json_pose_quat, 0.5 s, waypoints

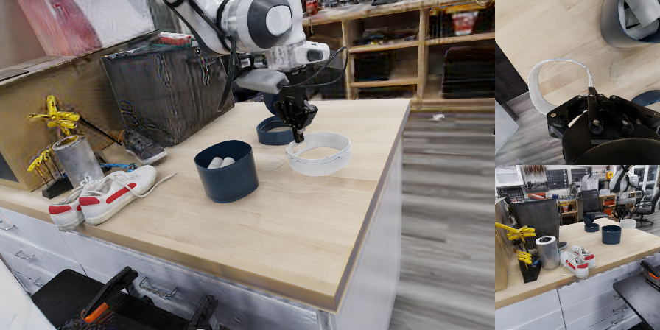R 630 -105 95, -2 0 -100, 45 89 -1, 2. Camera -24 -415 431, 72 52 -47, 48 -85 -21
{"arm": {"position": [0.630, -0.105, 0.095], "rotation": [0.011, -0.231, -0.973, 0.003], "gripper": 0.002}}

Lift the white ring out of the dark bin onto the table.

{"arm": {"position": [0.640, -0.114, 0.058], "rotation": [-0.002, -0.229, -0.973, 0.001], "gripper": 0.000}}
